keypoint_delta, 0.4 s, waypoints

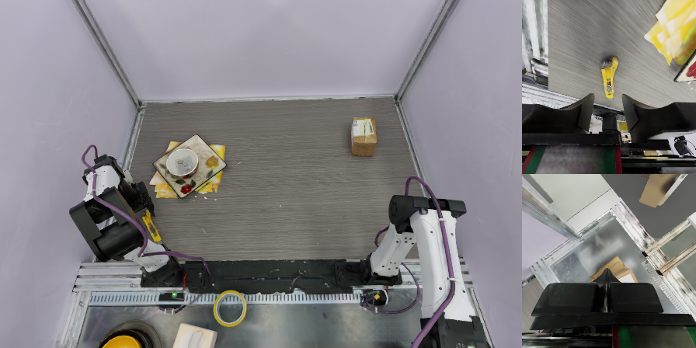R 368 715 -111, 65 61 -46, -59 3 -80, 0. L -425 885 357, -1 100 2, 85 0 53, 58. Camera 944, -3 86 50, 100 3 0

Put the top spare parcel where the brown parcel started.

R525545492491501485489499487 L500500501505500501497500496
